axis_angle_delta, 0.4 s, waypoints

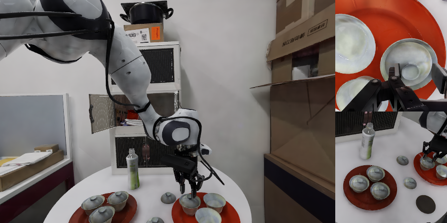R 573 -237 88, 1 1 -100, 32 95 1, 46. Camera 25 -382 459, 92 37 -6, 37 -93 -4

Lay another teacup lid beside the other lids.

position: 0.2 -0.6 -0.6; rotation: -0.61 0.68 -0.40 0.8; gripper: 4.5
